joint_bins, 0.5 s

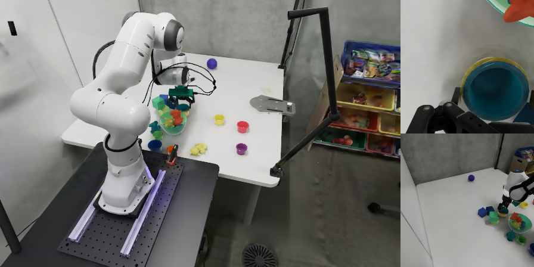R joints -8 53 8 -102 -15 154 0, 629 -2 49, 0 0 -100, -16 99 0, 88. Camera -481 -406 940, 70 19 -69, 25 -97 -1

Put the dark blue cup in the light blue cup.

125 73 133 72 134 130 144 255
